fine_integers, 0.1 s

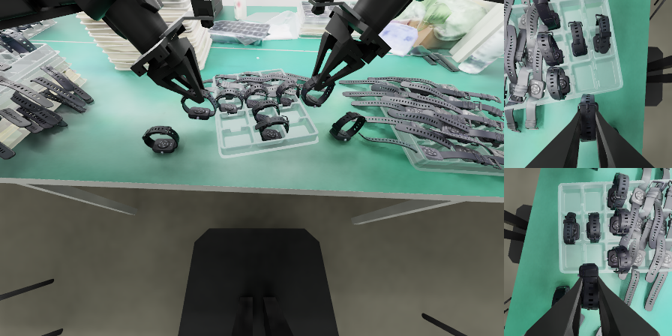R 512 -112 99, -8 42 -90, 98 18 -1, 20. L 484 130 91, -2 -42 -91, -100 -1 3, 19. Base. Camera 217 24 263, 49 0 -87, 0 -100 0
51211,-11199,9905,-17794,-21290,-3918,1952,48364,12955,9085,19863,-19584,4113,1890,0,0,0

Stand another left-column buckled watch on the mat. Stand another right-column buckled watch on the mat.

51179,-13128,9873,-17599,-21451,-3897,798,47890,15895,9057,19891,-19626,4143,746,0,0,-2
